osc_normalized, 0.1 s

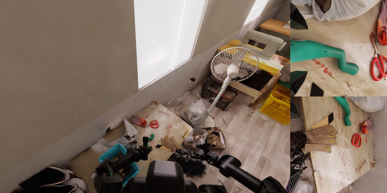R 410 -295 234, 57 47 -67, 64 -77 0, 88. L 467 98 68, 56 -2 -83, -2 -100 0, 78. Camera -62 69 1410, 66 4 -75, 6 -100 0

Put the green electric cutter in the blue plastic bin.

[0.000, 0.000, 0.000, 0.000, 0.000, 0.000, -0.86, 0.022, -0.001, -0.023, 0.000, 0.000, 0.000, -0.66]
